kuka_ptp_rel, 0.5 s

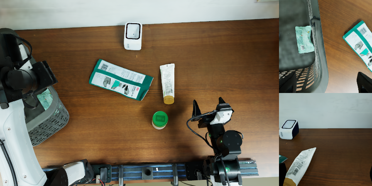R joints -2 1 0 -6 -6 4, 244 -236 182, 99 9 -11, 9 -100 -2, 97. L joints 11 82 111 -91 -4 -15, 278 321 363, 43 16 -89, 45 -89 6, 73. Camera 21 16 906, 35 1 -94, -3 -100 -2

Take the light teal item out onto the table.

L: PTP_REL {A1 24.59, A2 8.19, A3 -6.25, A4 4.39, A5 10.49, A6 8.48}
L: GRIP(73.6)
